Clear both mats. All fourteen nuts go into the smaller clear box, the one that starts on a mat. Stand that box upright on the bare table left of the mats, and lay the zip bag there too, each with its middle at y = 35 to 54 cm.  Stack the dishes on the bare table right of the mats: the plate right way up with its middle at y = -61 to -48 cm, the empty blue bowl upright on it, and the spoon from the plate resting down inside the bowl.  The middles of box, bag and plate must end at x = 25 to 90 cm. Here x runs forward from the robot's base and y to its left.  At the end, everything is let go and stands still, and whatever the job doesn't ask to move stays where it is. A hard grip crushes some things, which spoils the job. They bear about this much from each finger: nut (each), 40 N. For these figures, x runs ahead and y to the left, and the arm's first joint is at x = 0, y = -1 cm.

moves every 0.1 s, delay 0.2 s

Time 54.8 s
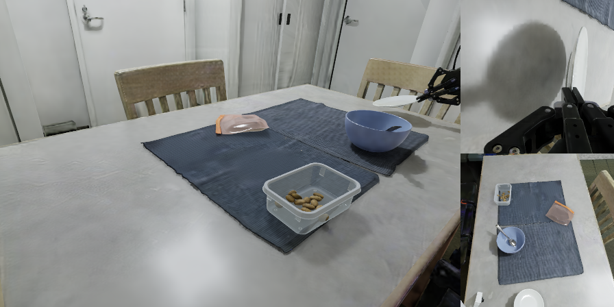C528 R654565476436565540448424539004e655446365

R504528517504502499496
R504520517504502499496
R504517514503502499496
R504516513503502499496
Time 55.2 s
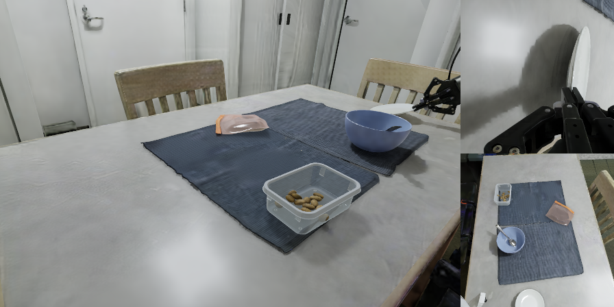C528 R654570477436565541448424539004e656450367

R504515512503502499496
R503515511503502499496
R503515511502503499496
R504514510502503499496
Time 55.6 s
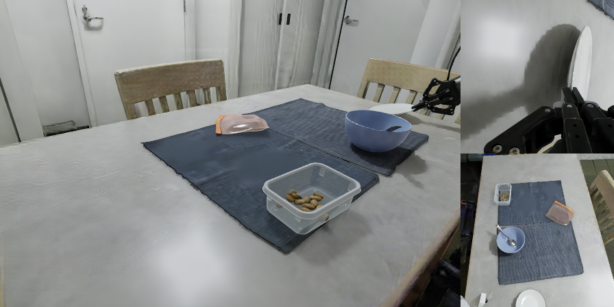C528 R654570477436565541448424538005e656452368

R504512507
R504509503
R503505501
R502502499
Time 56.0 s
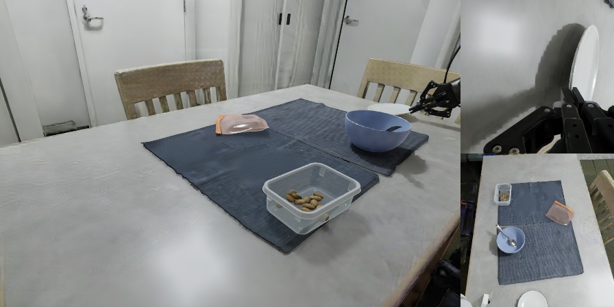C528 R654574480437564544448423538005e656454369

hold
R501499499
R501498498
R500498498
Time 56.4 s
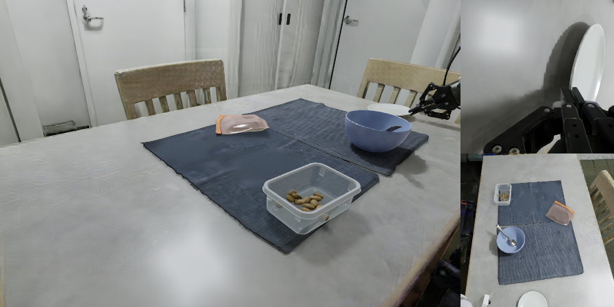C528 R655574480437564544448423538006e657455369

R500498498
R500498498
R500498498
R500498498
R500498498
R500498498500499500527
R500498498500499500527
R499498498500499500526
R497497498500499501517
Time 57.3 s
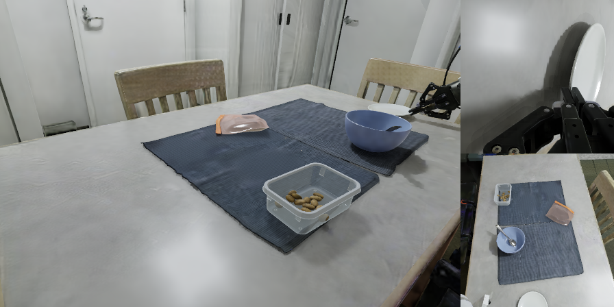C528 R655575480438565544448424538020e657455369

R496497498500499501508
R497498498
R497498498
R497498498
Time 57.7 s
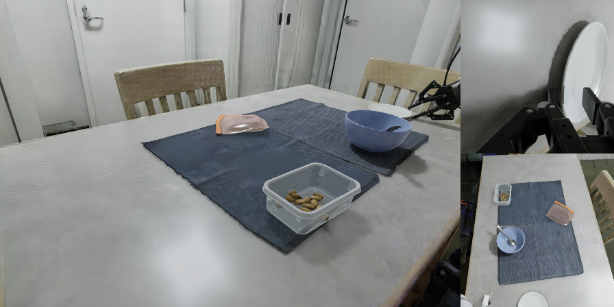C528 R655574480438565544448424538032e657455369

R497498498
R497498498
R497498498
R498498499
R506494494
R514490490
R520476483
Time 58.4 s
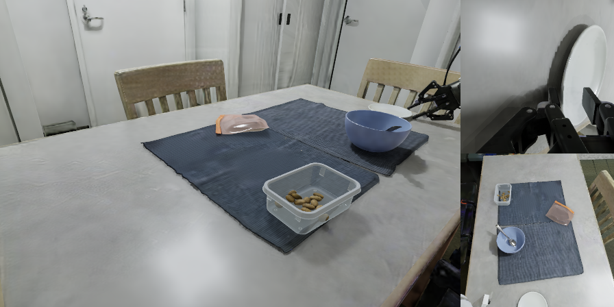C528 R655574479437564544448423538032e657453368

R525462478500499499500
R504458464501495494500
R481459451502492489500
R457467439502488485500
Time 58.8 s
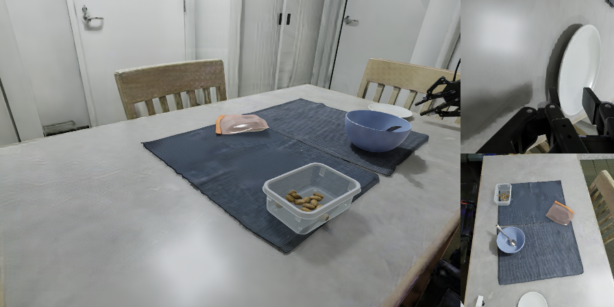C528 R660567475438565544446424537032e656447365

R444475433501487482500
R440480430501486480500
R440481430502486479500
R444481430502485479500
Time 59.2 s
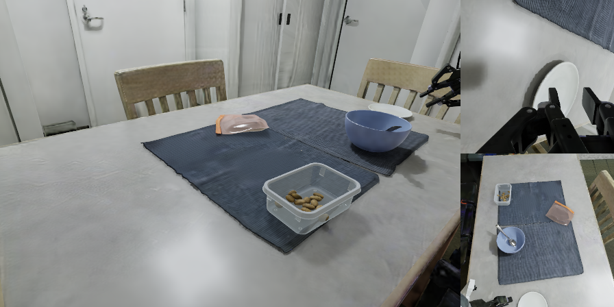C528 R646558460441571537433430527032e649431356

R447480431502485479500
R449479432502485479500
R450478434502484480500
R450478435502484480500
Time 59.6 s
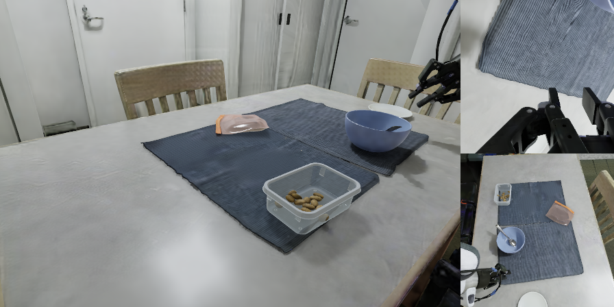C528 R626554441448581529419443514032e637418344

R450477437502484481500
R450477439502484482500
R450476441502485483500
R449478442502485483500
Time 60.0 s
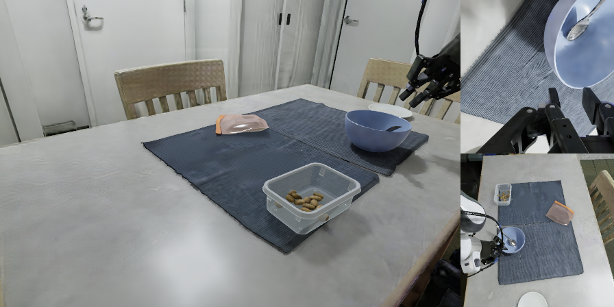C528 R609549421458589519410457496032e628409328

R449480443501485483500
R448486444501484484500
R447490446501484485500
R447499448501484486500
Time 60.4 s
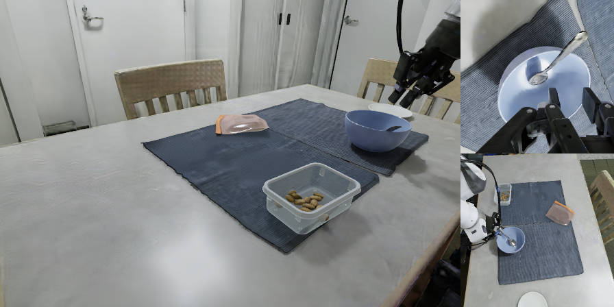C528 R591546402469594509407471478032e622405313

R446505450501484487500
R445513452501484489500
R444519453500484490500
R443522455500484491500
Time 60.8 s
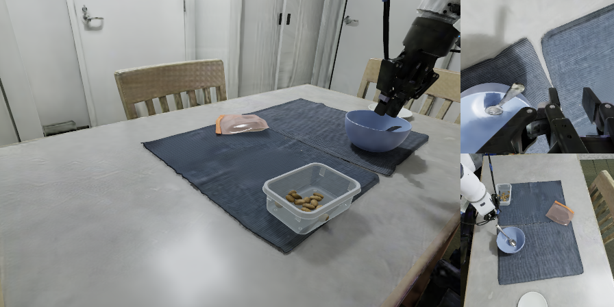C528 R575548383481598501410483460032e619404305

R440525457499484492500
R445523466498487494500
R450520475498491497500
R460512491499496500500
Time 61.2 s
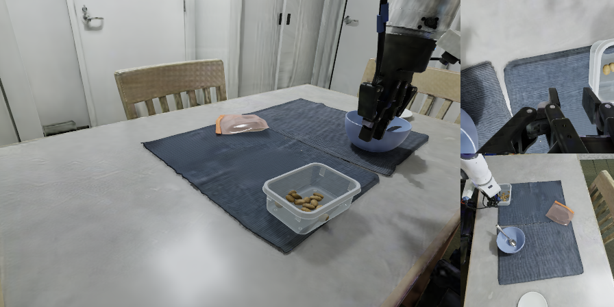C528 R563554366494600496417492444032e616404305

R468506502
R474502508500501504500
R477499510501501504500
R479498510501502504500
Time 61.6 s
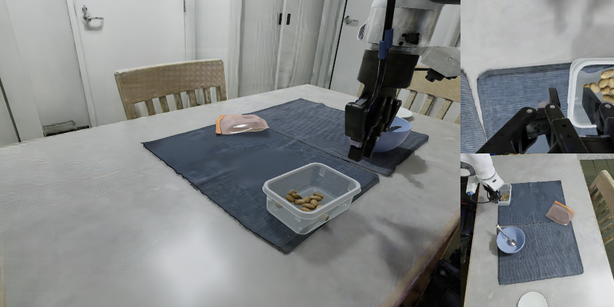C528 R558558361497600493420494440032e613405310

R479498510501502504500
R482498508501501503500
R487500505
R493501502
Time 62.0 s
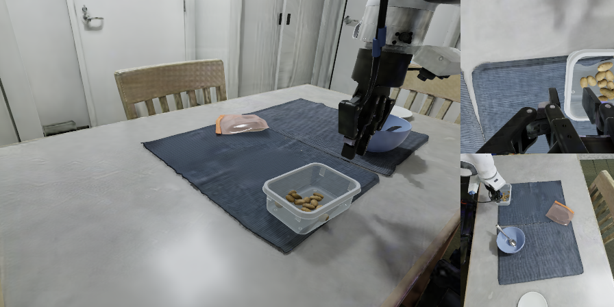C528 R555557363495600494420492441032e613405312

hold
hold
R503499500
R503499501
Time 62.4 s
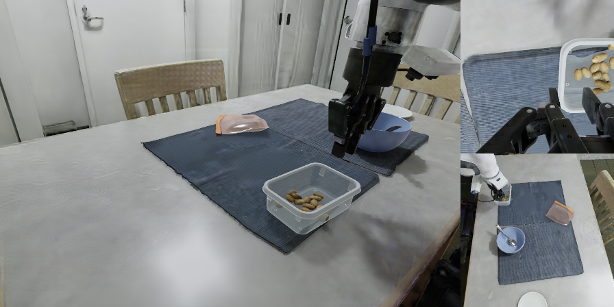C528 R552558364493600494420491441032e612406314

R503499501
R503499501
R503499500
R503499500
R502499500
R502499500
R501507499
R500516498
R499528496
R497538494
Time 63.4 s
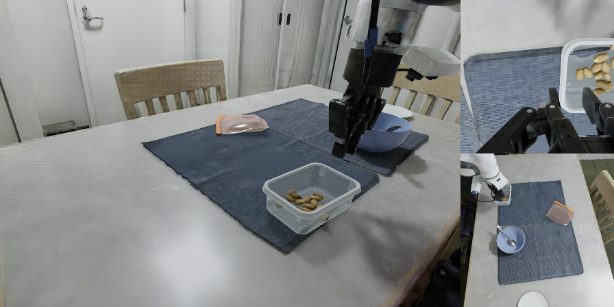C528 R553558364494600495420492440032e612406316

R497540495498502501500
R496539495497502501500
R495528496497502501500
R494518497
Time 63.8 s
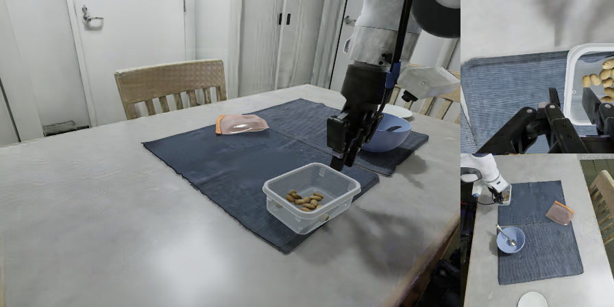C528 R553568363494600496420493441032e610409324

R494510500
R494505502
R495504502
R496504501
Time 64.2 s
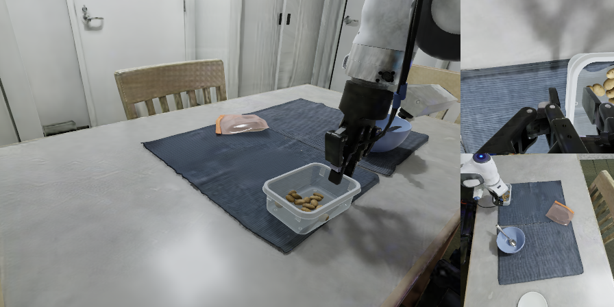C528 R553570362493600495419492441032e609411329

R497504500
R498504500
R499503500
hold
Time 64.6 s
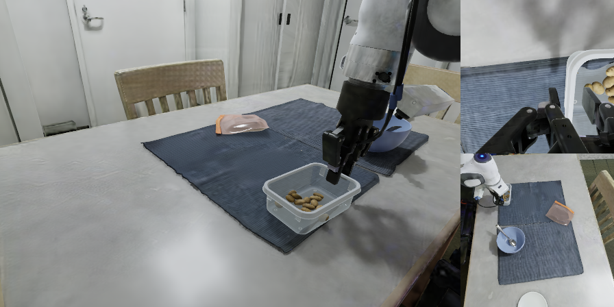C528 R552571362494600494419492442032e608412329

hold
hold
hold
hold
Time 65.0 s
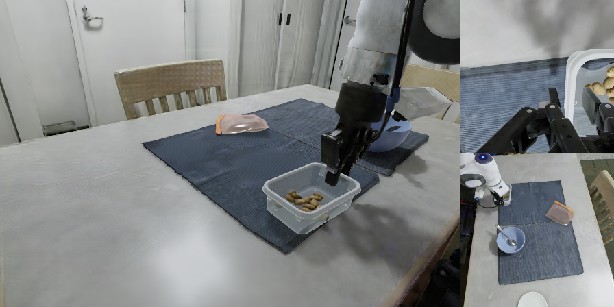C528 R552571362494600494419491442032e608412330

R500499500500499500468
R500499500500499500468
R501499500500500500471
R501499500500500500480
R501499500500500500490
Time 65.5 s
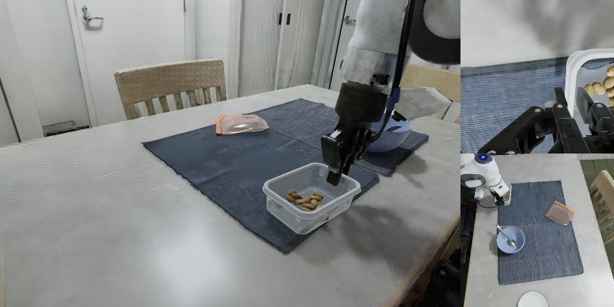C528 R552571363494600494419491442011e608412330

R501499500500500500495
R501499500500500500495
R501499500500500500495
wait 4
R500489500
R499480499
R497471497
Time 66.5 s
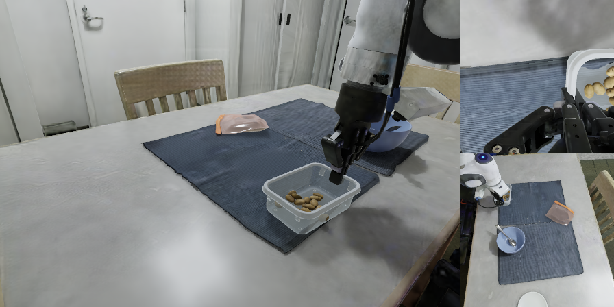C528 R552571362493600494419491442005e608412329

R497466493
R501473493500498498495
R504482494500498497495
R508491496500498497495
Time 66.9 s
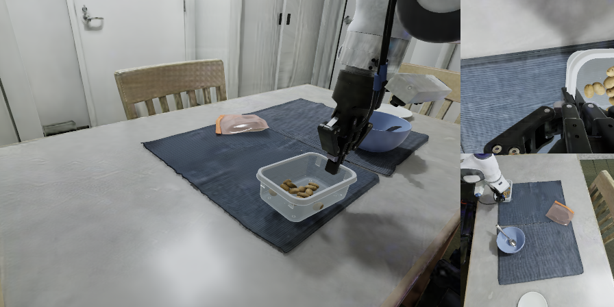C528 R548563362491599495419490442005e610409324

R509497497
R508499497
R507499497
R505499498
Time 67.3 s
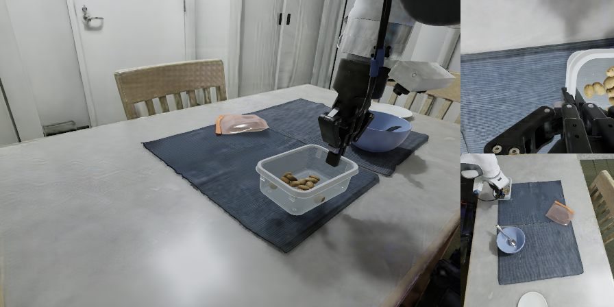C528 R549562362493600495419491441005e611408320

R503498498
R501498499
hold
hold
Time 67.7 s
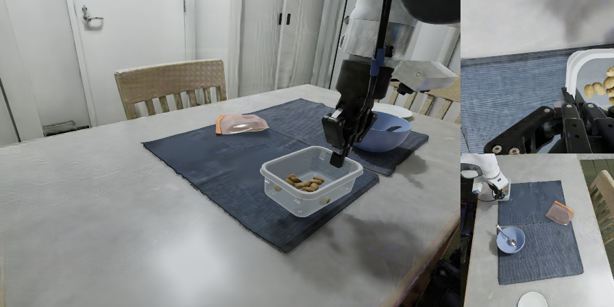C528 R550562361494600494420492441005e611407319

hold
hold
hold
R491501494
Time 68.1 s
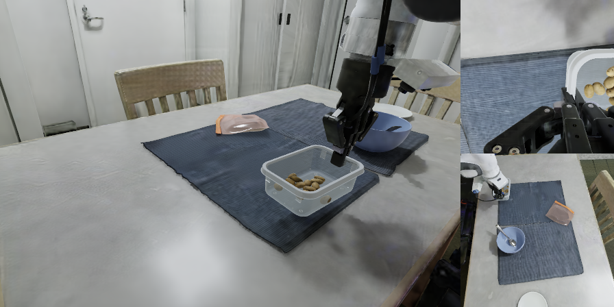C528 R550561361494600494420492441005e611407318

R484501488
R466500475
R451500464500500500495
R437500456
R431502453499500501495
R429504453498500501495
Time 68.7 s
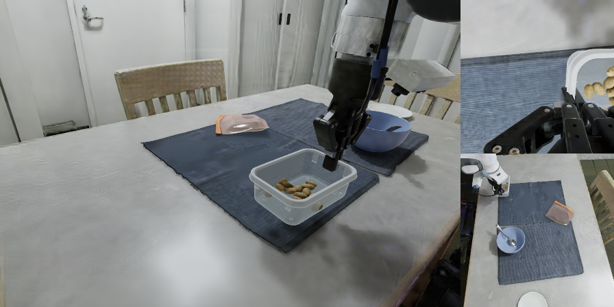C528 R541560353494600495421493439005e608408318

R429506454
R430507456498500500495
R430509457
R430510458
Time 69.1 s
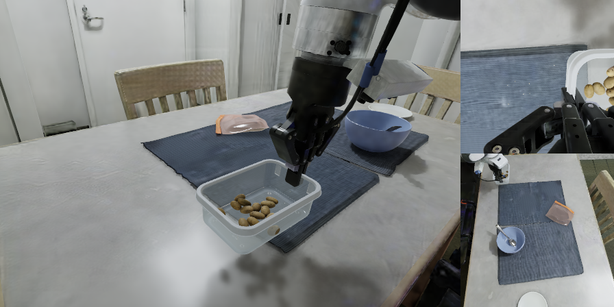C528 R521559338493600495423491437005e602410318

R429511458498501498495
R436519464
R443528469499501498495
R461539483
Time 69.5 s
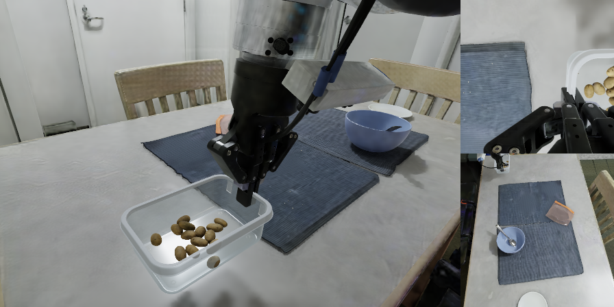C528 R501558322493600494424491436005e592415320

R476546494
R487544502
R490539504
R489528503
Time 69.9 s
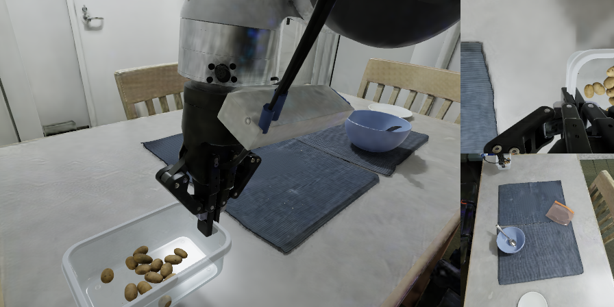C528 R496565319495600493424492436005e585420322

R488520501
R489514500501501503495
R489512500501501503495
R490511500501502502495
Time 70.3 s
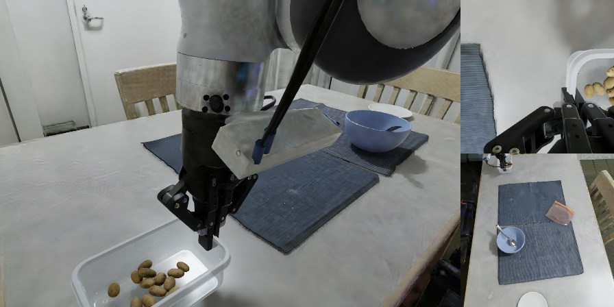C528 R495569319496600493424493436005e581423324

R491512500
R493511499
R494509499
R497505500
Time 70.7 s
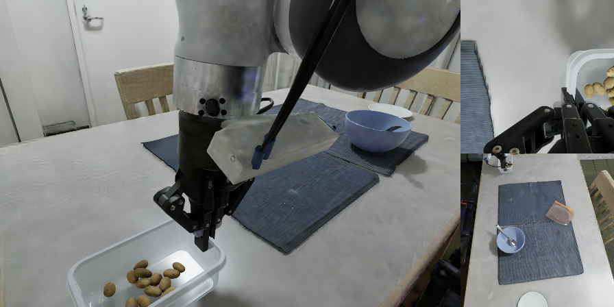C528 R494571319495600494423492437005e580424324

R498501501
hold
hold
hold
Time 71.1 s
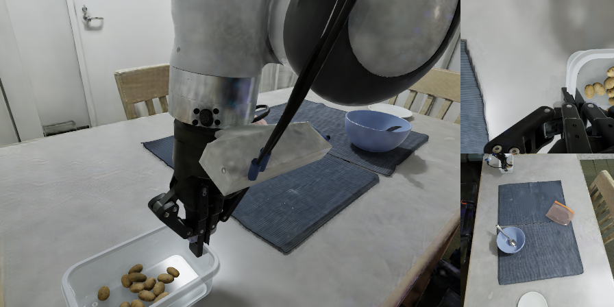C528 R493572319494600494423492437005e579425325

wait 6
R502500500500499500527
R502500500500499500527
R502500500500499500526
R501500500500499500516
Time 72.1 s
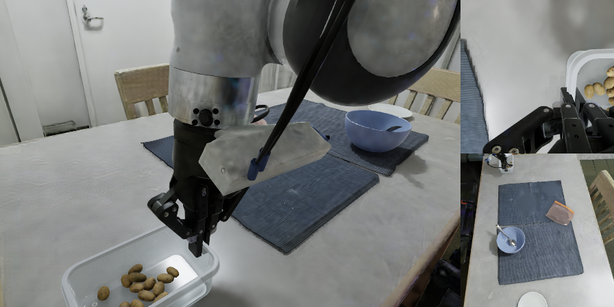C528 R493572319494600494423492437016e579425325

R501499500500500500507
hold
hold
hold
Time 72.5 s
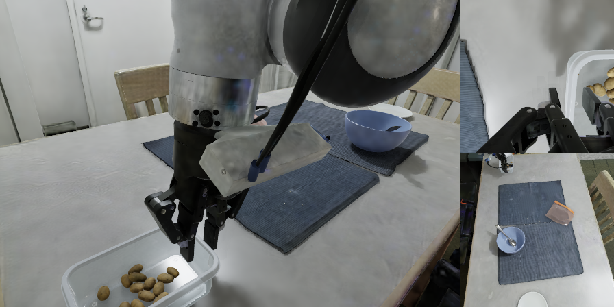C528 R493572320494600494423492437032e580424325

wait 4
R502488501
R502477502
R511459510
R521445518500501498500
R539452535501502496500
R553464548503503495500
R562479556503504494500
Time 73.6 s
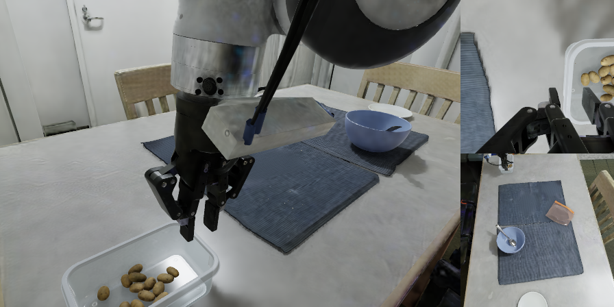C528 R494562324493600494422491438032e586420324

R566488556502504493500
R565491556501504493500
R563491556502504494500
R562491556502505494500
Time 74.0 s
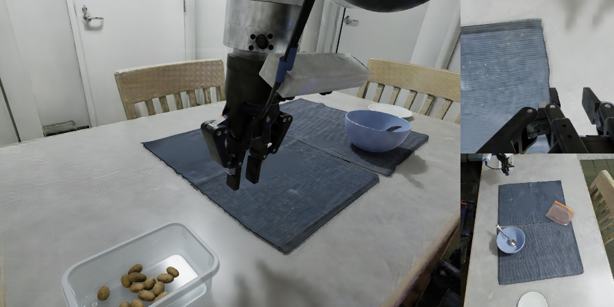C528 R514558344499600498418497442032e597413322

R561490556502505494500
R560490555502505494500
R559489555502504494500
R559490555502504495500
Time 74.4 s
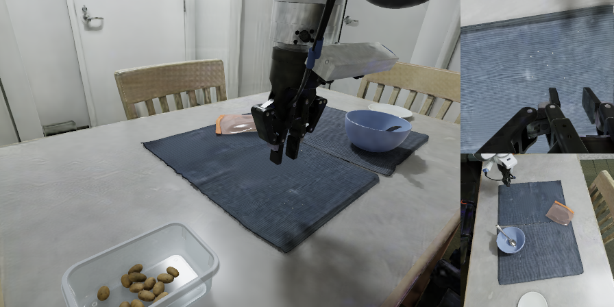C528 R529557360503600500416502446032e603410322

R559490556502504495500
R559491557502504494500
R559491558502504494500
R558491558502504494500
